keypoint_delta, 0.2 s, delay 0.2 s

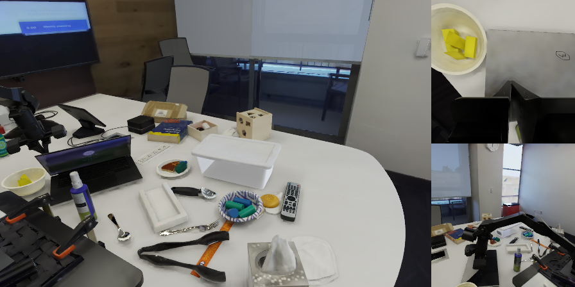R -656 453 869, 5 98 20, 87 -14 47, 0. Camera 620, -2 44 90, 100 4 0

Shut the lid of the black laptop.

R512515499497502485497504485
